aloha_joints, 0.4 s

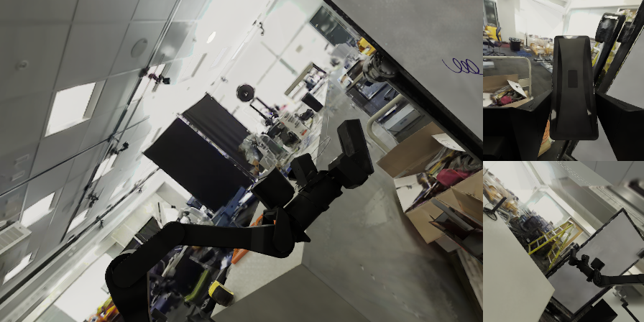R joints -13 127 70 47 4 -12, 583 -145 123, 94 -29 -16, -25 -95 21, 44. Camera 152 -529 342, 54 84 -7, 52 -40 -76
[-0.223, 2.210, 1.227, 0.822, 0.071, -0.201, 0.51]

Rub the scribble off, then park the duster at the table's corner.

[-0.374, 2.278, 1.215, 1.091, 0.073, -0.267, 0.00]
